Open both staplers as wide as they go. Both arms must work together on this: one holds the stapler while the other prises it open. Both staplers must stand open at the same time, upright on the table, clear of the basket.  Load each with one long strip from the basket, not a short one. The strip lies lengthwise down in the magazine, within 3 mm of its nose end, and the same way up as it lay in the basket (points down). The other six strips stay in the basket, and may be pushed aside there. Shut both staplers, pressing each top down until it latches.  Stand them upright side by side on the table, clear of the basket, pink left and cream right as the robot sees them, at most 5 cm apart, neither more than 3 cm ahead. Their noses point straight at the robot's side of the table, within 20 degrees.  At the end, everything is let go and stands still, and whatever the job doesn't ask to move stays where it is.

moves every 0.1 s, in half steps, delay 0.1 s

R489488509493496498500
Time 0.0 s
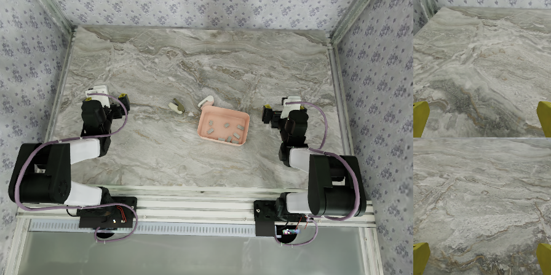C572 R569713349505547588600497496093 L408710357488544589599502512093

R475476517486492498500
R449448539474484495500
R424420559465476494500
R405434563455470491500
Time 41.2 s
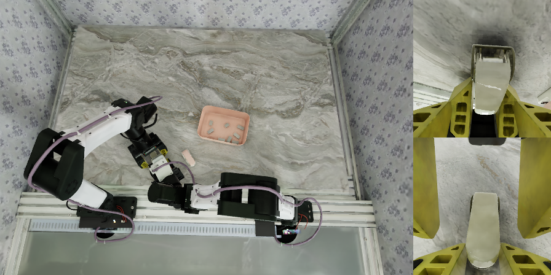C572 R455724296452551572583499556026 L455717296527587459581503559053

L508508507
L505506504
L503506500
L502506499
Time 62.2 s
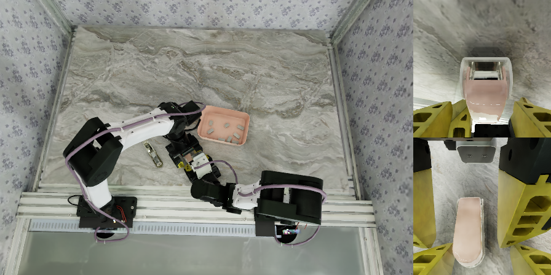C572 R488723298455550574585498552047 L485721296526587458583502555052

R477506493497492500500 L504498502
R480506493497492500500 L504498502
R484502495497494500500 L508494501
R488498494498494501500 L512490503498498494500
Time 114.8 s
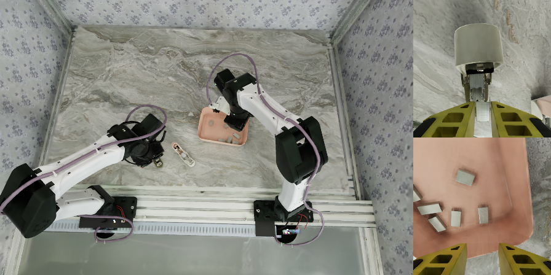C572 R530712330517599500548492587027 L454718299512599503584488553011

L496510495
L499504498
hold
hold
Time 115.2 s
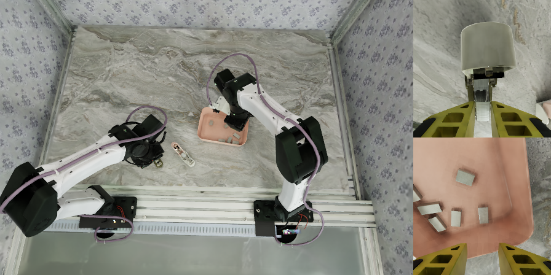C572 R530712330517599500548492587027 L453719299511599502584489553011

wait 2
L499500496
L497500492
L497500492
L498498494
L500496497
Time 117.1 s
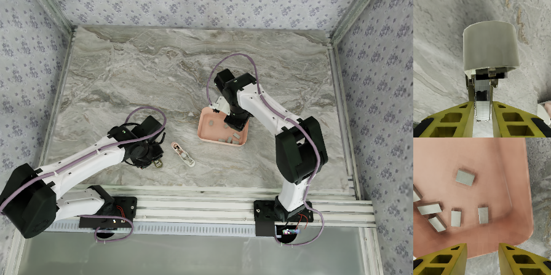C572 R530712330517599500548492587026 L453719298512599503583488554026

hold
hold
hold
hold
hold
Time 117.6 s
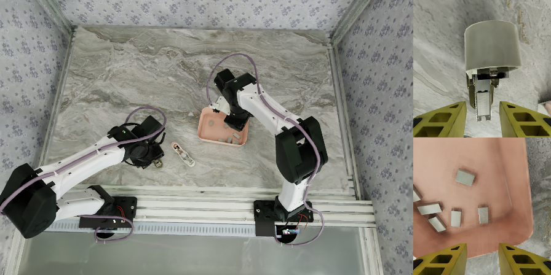C572 R530712330517599500548492587026 L453719298512599503583489554027

L501476502
L501454502
R498516501502498499500 L493426508500502500500
R498534504502494499500 L483410511497504500500
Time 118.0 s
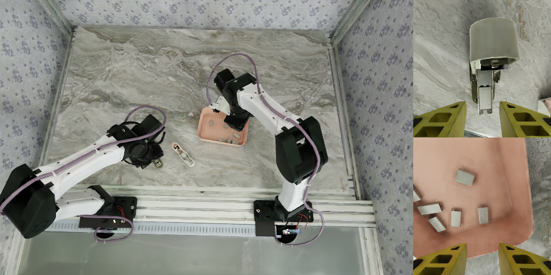C572 R530712330517599500548492587026 L453714298511599502583490554027

R498540504500494500500 L475424504496506501500
R498552501500492500495 L448456508488512504500
R502554499499492498495 L426484506481520505500
R502554499500492500500 L421494513478524504500
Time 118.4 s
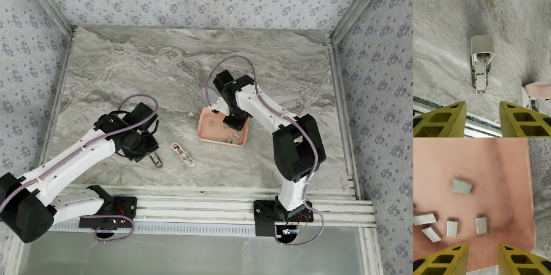C572 R530717332517599501547492588022 L447705301510599499583492555027

R502540499500492500500 L452496507484524502500
R502530499500494500500 L465498504486526501500
R503522498 L468498504487524500500
R504522495 L463498511487520500500
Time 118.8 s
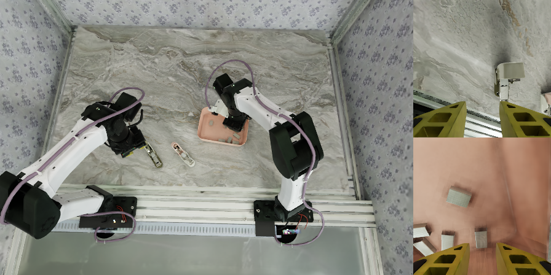C572 R529720332516599502546491589022 L438705303508599492587497549027

R507522492 L467500510489518499500
R507522490 L473500508490516497500
R507522490 L479498506492514499500
R507524490 L484498505493512498500
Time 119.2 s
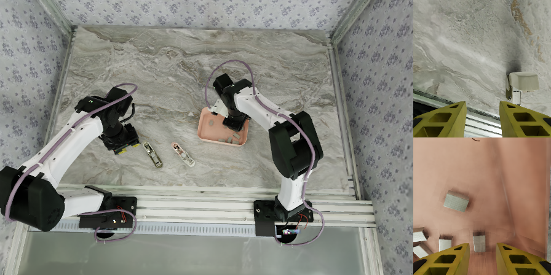C572 R529721333516599502545491589022 L433705305507599487589500545027

R507524490 L485498507493512498500
R509526488 L482500506492510499500
R507526490 L480500507492510499500
R507524490 L486500505494508499500
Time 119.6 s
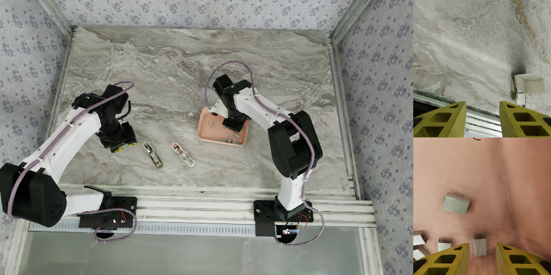C572 R529722333516599502545491589022 L431705306506599485591501542027

R507520490 L491498502494506499500
R507518490 L496498501496506498500
R507516490 L494498502
R507516490 L494500502
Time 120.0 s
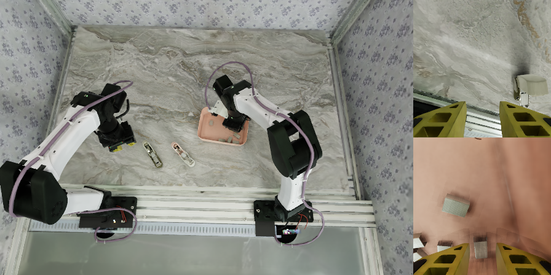C572 R530723332516599502545491589022 L430705306506598484591501541027

R507512492 L497500502
R503506498
R502504499
hold
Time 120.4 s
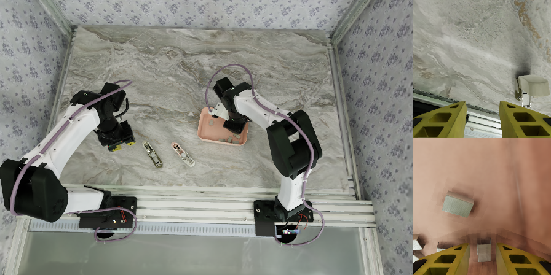C572 R530724332516599501544492589022 L430705306506598483592501539027

hold
hold
hold
R500500500500500500485
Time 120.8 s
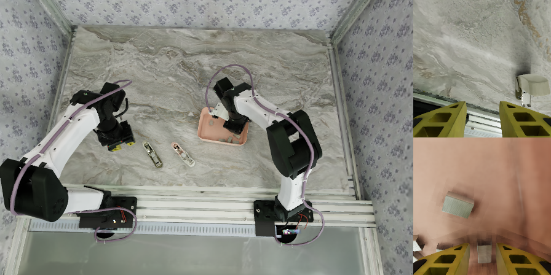C572 R530725331516599501544492589022 L430705306507598482592501539027

R500500500500500500485
R500500500500500500494
hold
hold
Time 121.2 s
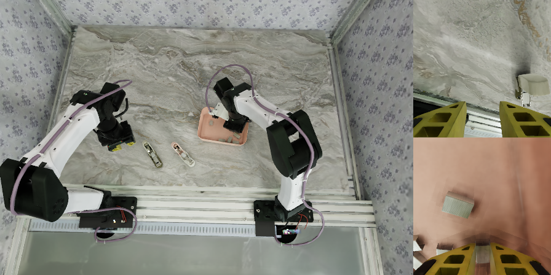C572 R530725331516599501544492589011 L430705306507598482592501539027

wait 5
R500488500
R499474498
R497442500
R497412500
R497376502
R499354498
R480368475501504504490
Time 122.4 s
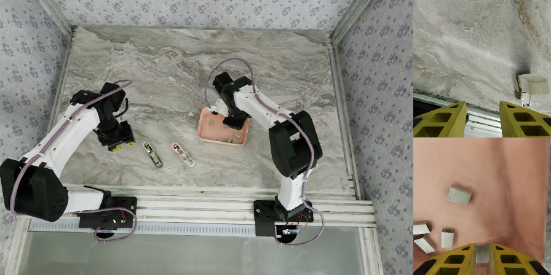C572 R529717333517599500544492589011 L430705306507598482592501539027

R461394452496508505490
R458426442494510505490
R441452434493514508490
R434464434496518511490
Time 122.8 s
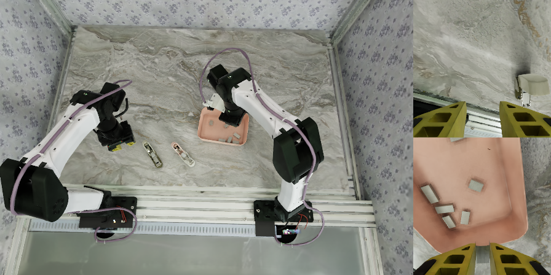C572 R524706329516599499545493589011 L430705306507598482592501539027

R427468435497520515490
R421470434498522517504
R421474434495524516500
R421476434495524516490
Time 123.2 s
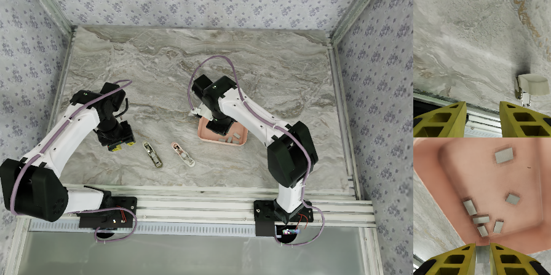C572 R512706320512599496550497586011 L430705306507598482592501539027

R420478435495524516490
R418480437496524518490
R416482441496526518504
R412484444496526518500
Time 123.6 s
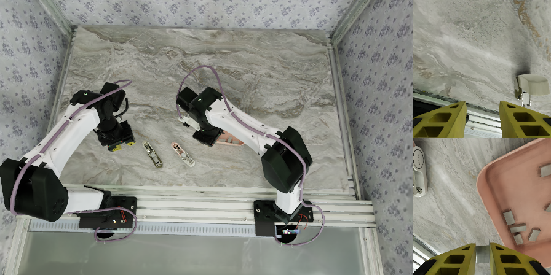C572 R501706310507599493556502583011 L430705306507598482592501539027

R408488447496526518490
R407490451497524520490
R426490466498520517490
R434498477498518517491
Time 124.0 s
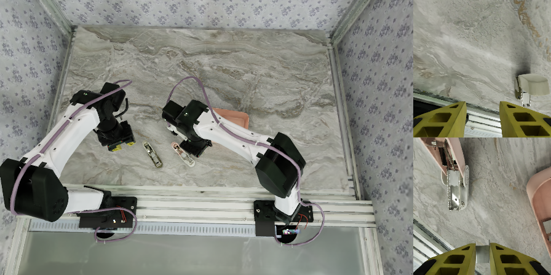C572 R491707301503600491562506578011 L430705306507598482592501539027

R441504485498516514504
R442510487498514514490
R446508486500510513500
R455506491500508513490
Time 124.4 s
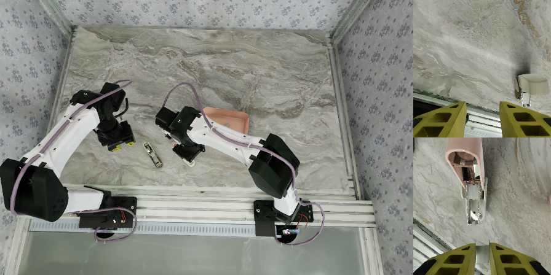C572 R486710300500599490566508575011 L430705306507598482592501539027

R466506496500508510504
R473510498499506508490
R479514496498504507500
R481516495496504505491
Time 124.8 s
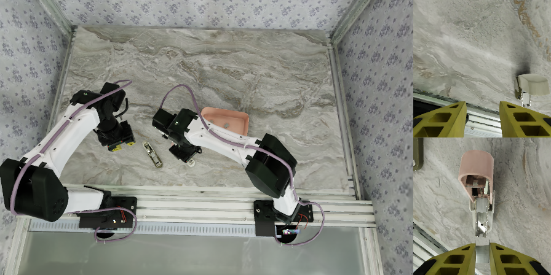C572 R483712300497600491567509574011 L430705306507598482592501539027

R485518494498504504491
R485518494498504504491
R487510493
R487504493
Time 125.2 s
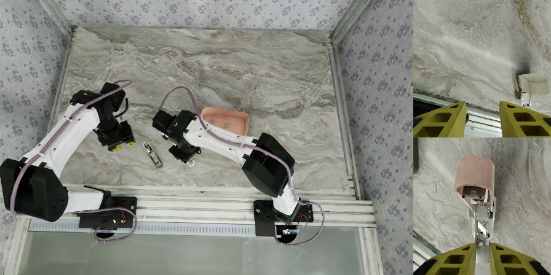C572 R483715301497600491567509574011 L430705306507598482592501539027

R487500493
R488500491
R488500491
R491500492
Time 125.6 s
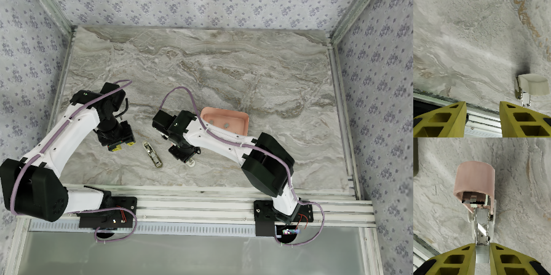C572 R482715301496600491567509574011 L430705306507598482592501539027

R491500492497502502504
R492500493
R495500496498500501490
hold
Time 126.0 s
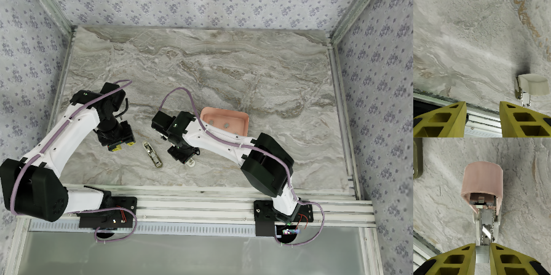C572 R481715300495599490568510573011 L430705306507598482592501539027

hold
hold
R498496501500500500504
R498496501500500500490
hold
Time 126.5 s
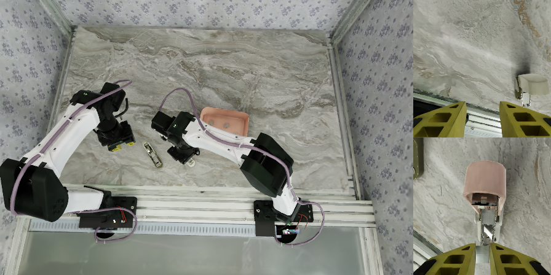C572 R481715299495599490568511573011 L430705306507598482592501539027

R498496501501500502504
R498496501
R498496501501500502490
R498502501
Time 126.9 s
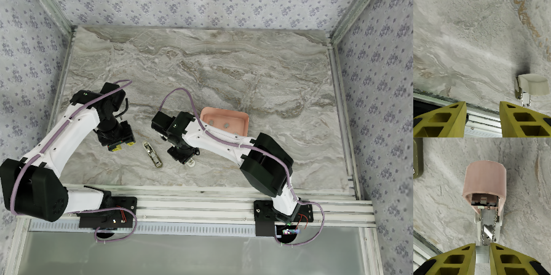C572 R481715299495599490568511573011 L430705306507598482592501539027

R498508501501500502504
R498512501
R500516500500500500490
R502520499
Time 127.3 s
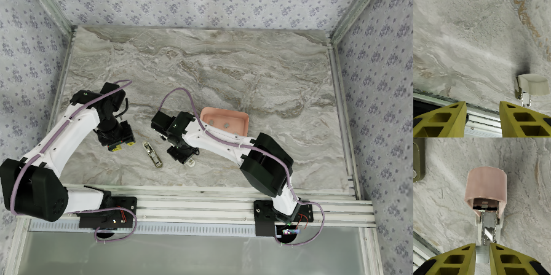C572 R480715300494599491568511573011 L430705306507598482592501539027

R505522496499500498504
R508522497
R509520495498500497490
R509516495
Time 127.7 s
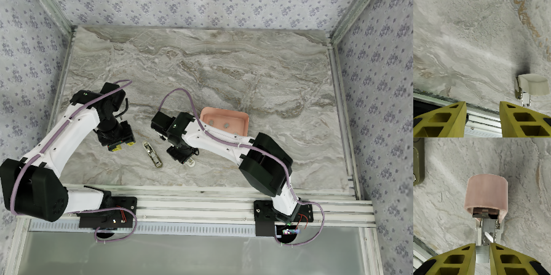C572 R480716300493599491568511573011 L430705306507598482592501539027

R508514497498500497504
R508514497
R508514497499500498490
R509512495
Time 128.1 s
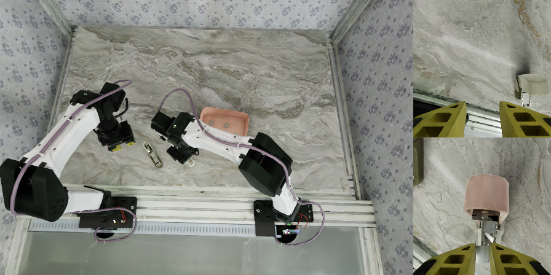C572 R480717300494599490568511573011 L430705306507598482592501539027

R506508498499500498504
hold
R498498501500500500490
hold
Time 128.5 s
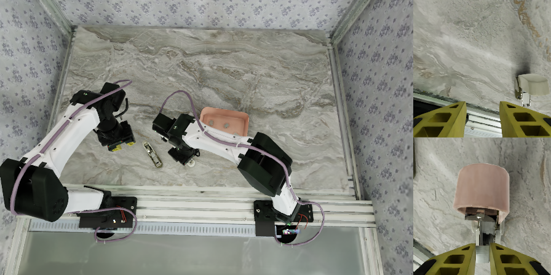C572 R481719299495599490568511573011 L430705306507598482592501539027

R504498502500500500504
R510498503
R510498503500498500490
R508498501
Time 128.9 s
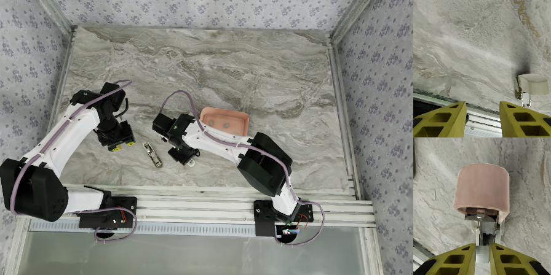C572 R481719299495599490568511573011 L430705306507598482592501539027

R507496500501498502504
R506496501
R506494501501498502490
R502490503
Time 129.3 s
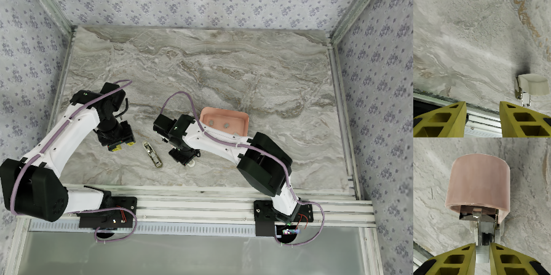C572 R482720299495599489568511573011 L430705306507598482592501539027

R502490503501498502504
R502490503
R502490503501498502490
R503492500
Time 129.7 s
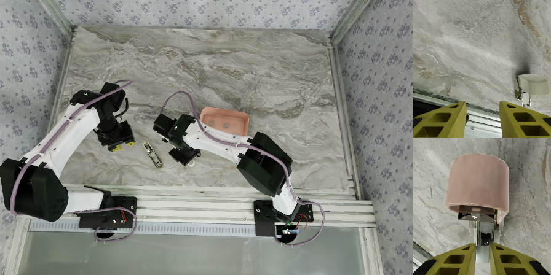C572 R482720299495599489567511573011 L430705306507598482592501539027

R500492500501500502504
R502492499
R500494500501500502490
hold
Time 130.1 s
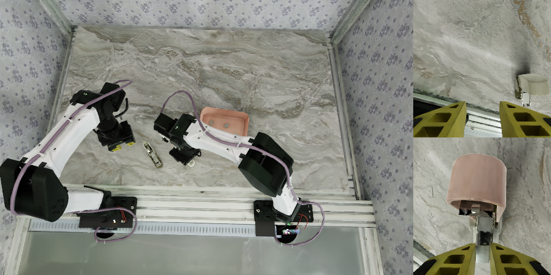C572 R482719299494599490567511574011 L430705306507598482592501539027

R502500499500500500504
hold
R500502500499500498490
hold
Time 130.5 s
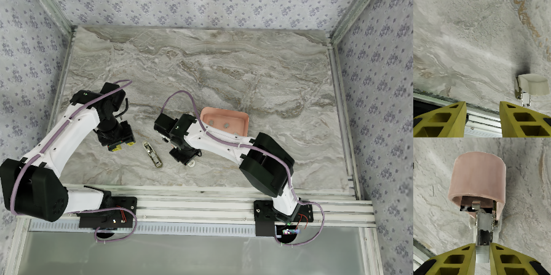C572 R482719299495599490567511574011 L430705306507598482592501539027

R498500501500500500504
R500502503
R498502504500500500490
R498502504
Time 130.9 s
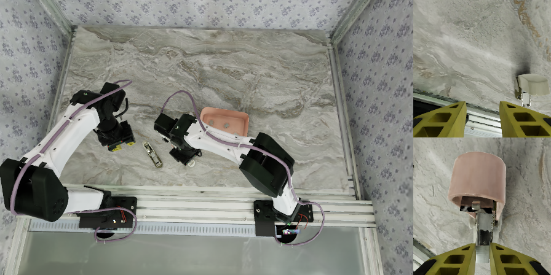C572 R482719299495599490567511574011 L430705306507598482592501539027

R500502503500500500504
R498502504
R498502504500500500490
hold
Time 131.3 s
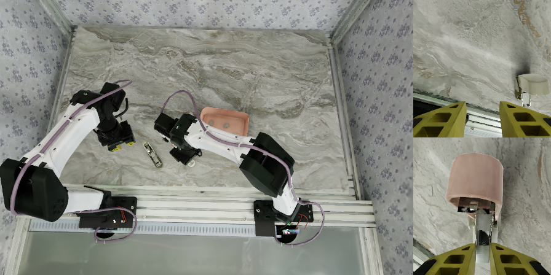C572 R482719300495599490567511574011 L430705306507598482592501539027

R498502501500500500504
hold
R498502501500500500490
hold
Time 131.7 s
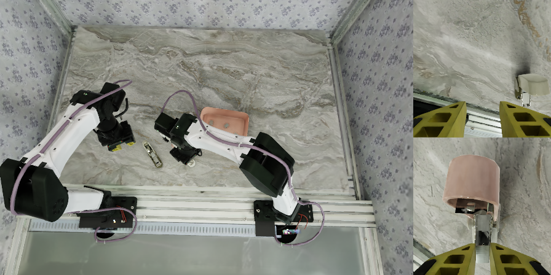C572 R482719300495599490567511574011 L430705306507598482592501539027

R498502501500500500504
hold
R498502501500500500490
hold
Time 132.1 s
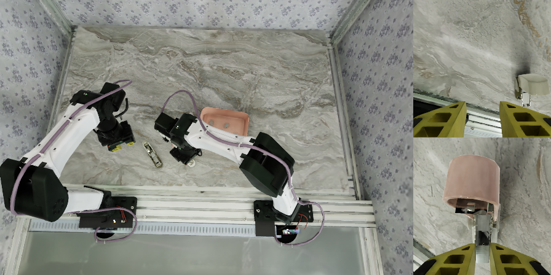C572 R482719300495599490567511574011 L430705306507598482592501539027

R498502501500500500518
R498502501500500500518
R498502501500500500513
hold
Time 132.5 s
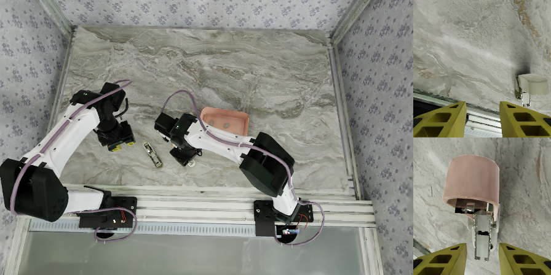C572 R482719300495599490567511574027 L430705306507598482592501539027

R498474501
R497444500
R498418524508500504500
R506404544518498507500
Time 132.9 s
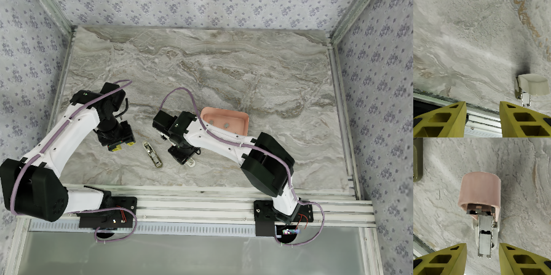C572 R480715301492599491566512574027 L430705306507598482592501539027

R512432564538498516508 L516490505500492500500
R511458580558496529508 L533480513500486500500
R510482553574496544510 L572470525497472500492
R500498530583496555506 L605464528494460499492
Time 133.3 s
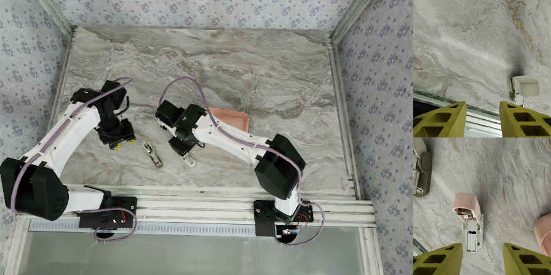C572 R483709309482598508565506576037 L434703309507599485590500544024

R499490508587502567510 L627482521489450496489
R490468500591506582507 L631500515488442494493
R490454475580508585507 L623532509485442494493
R495448454568512584500 L621552516487446493500
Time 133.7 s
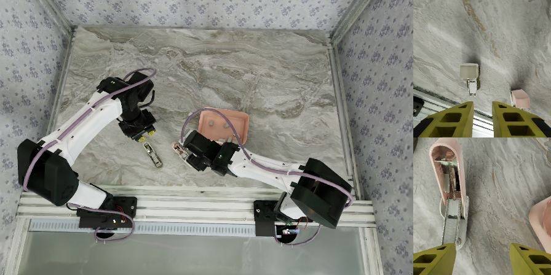C572 R492716302463586534562496579047 L451701313511598483581501558013

R488454449553514578500 L589562517493460490500
R491468452541518569500 L561564516497472490500
R485482487527520555500 L534550512503482490500
R481490515519520544500 L521544501501490494500
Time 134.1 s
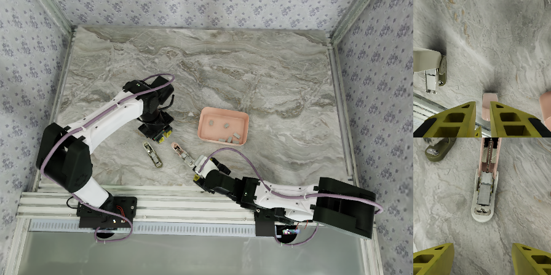C572 R494721288441564550560493580050 L463710314516597481569503573010

R481482527512520536500 L514532499501496494500
R486470524510516530500 L514522499
R490460520509514528500 L511516494
R497468515507512522500 L508514494
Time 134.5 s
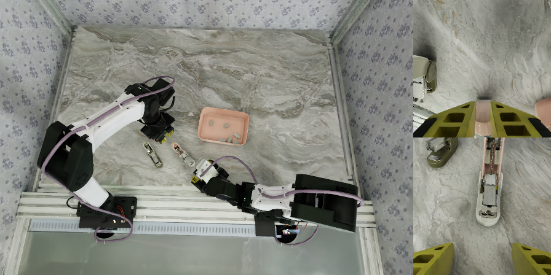C572 R491721290438557554563496577050 L464713315518597482567501574010

R501476512505510516500 L507514492
R506482511504510512500 L505514491
R505486509503508510500 L507512492
R502486506503506510500 L506508495
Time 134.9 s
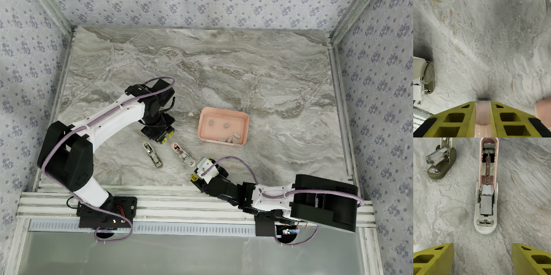C572 R492720291438554557566497575050 L464714315519597482567501574010

R500488503502504506500 L505504496
R498492501
R497494500
R497496500
